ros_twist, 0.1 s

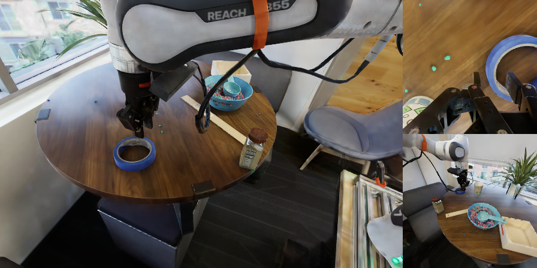R 708 244 56, 0 0 -100, -18 98 0, 37. Camera 414 514 400, 33 -67 -67, -85 -52 10

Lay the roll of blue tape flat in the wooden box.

twist: {linear: {x: 0.000, y: 0.002, z: -0.023}, angular: {x: 0.00, y: 0.00, z: 0.00}}
gripper: {position: 0.037}
